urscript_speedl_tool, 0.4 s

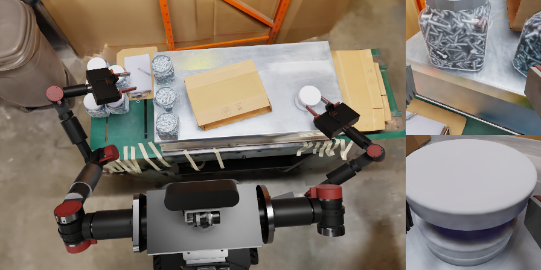R 474 1076 470, -48 37 79, 85 -2 53, 69. L -309 1035 557, 84 38 39, 42 0 -91, 67. Camera 1303, 0 96 30, 100 0 0

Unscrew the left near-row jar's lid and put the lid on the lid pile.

speedl(in_tool([-0.040, 0.001, 0.016, 0.00, 0.00, 0.00]), a=5) # right
rq_move(24) # right
speedl(in_tool([0.000, 0.000, 0.000, 0.00, 0.00, 0.00]), a=5) # left
rq_move(13) # left
